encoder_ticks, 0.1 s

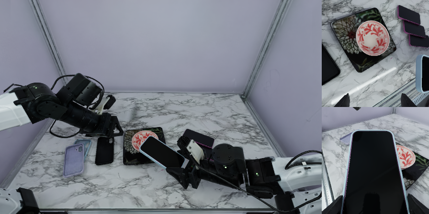R joints 76 68 28 18 15 9, 134 -56 164, 48 80 -36, 85 -52 -4, 75. L joints -46 72 69 -53 6 -33, 209 154 219, 32 -47 -82, -33 -87 37, 62. Camera -175 0 652, 77 -1 -64, 0 -100 2
2909,2821,2365,2249,2218,2147,75,1521,2867,2834,1443,2115,1671,62

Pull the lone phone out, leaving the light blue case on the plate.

2752,2778,2342,2482,1885,2101,55,1552,2788,2729,1729,2257,1819,60
